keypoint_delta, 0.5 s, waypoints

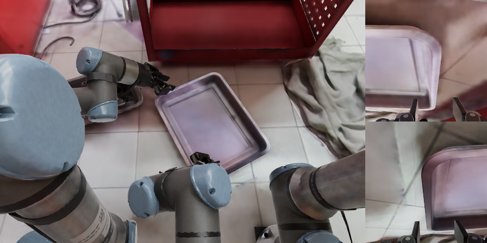R 117 669 163, 62 71 35, -45 -5 89, 46. L -46 671 485, 65 70 28, -45 5 89, 47. Camera 767, 0 90 44, 100 -1 0

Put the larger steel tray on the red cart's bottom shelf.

R500549498498500503502500495 L502547496501499496497499505
